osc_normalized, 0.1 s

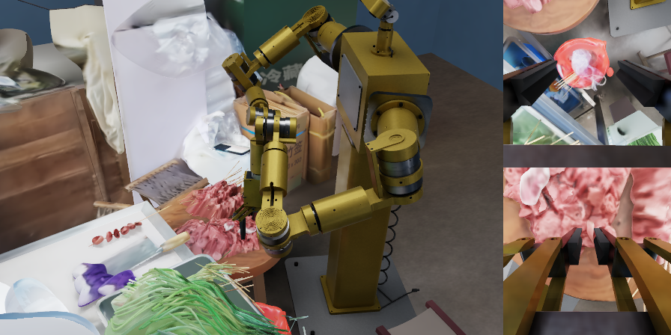R 313 -81 39, 21 9 -97, 46 -89 1, 17. L 335 255 220, 0 0 -100, -98 21 0, 77. Camera 497 1558 1369, -9 -82 -56, -99 11 0

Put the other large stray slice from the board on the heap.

[-0.010, 0.001, 0.003, 0.037, 0.046, 0.013, 0.59, 0.000, 0.000, 0.000, 0.000, 0.000, 0.000, -0.71]
